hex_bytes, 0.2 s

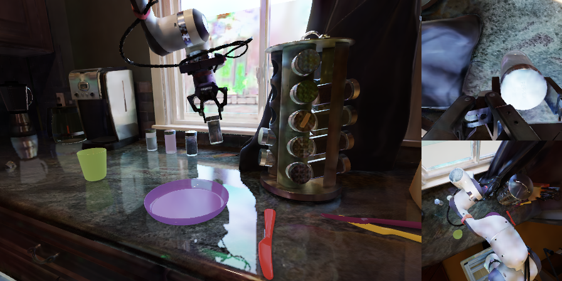R 4 100 748, 19 96 -19, -98 21 6, 45. Camera 252, -1 23 97, 100 3 0

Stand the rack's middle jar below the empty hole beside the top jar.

77281583F6E772B91CF1C
